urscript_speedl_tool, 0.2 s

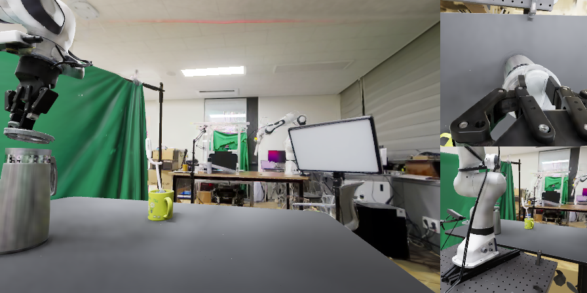R -473 -80 432, -3 99 -16, -98 0 20, 32. Camera 206, 0 -8 100, 100 -1 0

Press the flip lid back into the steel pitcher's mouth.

speedl(in_tool([-0.006, -0.001, 0.037, 0.00, 0.00, 0.00]), a=5)
rq_move(255)
